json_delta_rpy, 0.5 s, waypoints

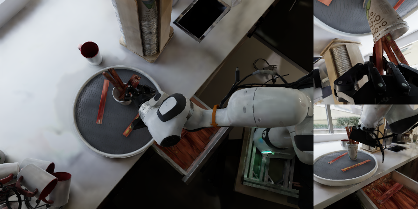R 701 -22 189, 60 -62 -51, 80 48 36, 23. Camera 524 262 1131, 6 -23 -97, -97 -26 0

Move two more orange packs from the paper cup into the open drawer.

{"arm": {"position": {"x": -1.2, "y": 0.7, "z": 4.4}, "rotation": {"roll": 0.0, "pitch": 0.1, "yaw": 0.1}, "grip": 0.00}}
